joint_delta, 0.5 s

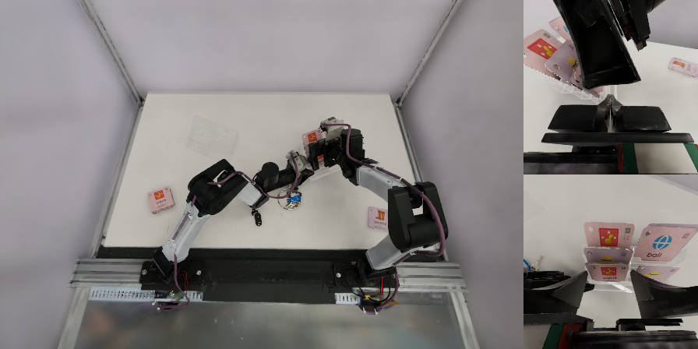R joints 12 91 48 9 -14 -9, 407 -184 86, 73 40 -55, 48 -88 -1, 86. L joints -48 134 64 70 16 1, 354 -153 41, 42 -90 -7, -91 -42 -2, 0. Camera -179 11 941, 50 2 -87, 2 -100 -1

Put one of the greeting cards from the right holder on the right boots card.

R502509511516501502501 L499505499472496497500
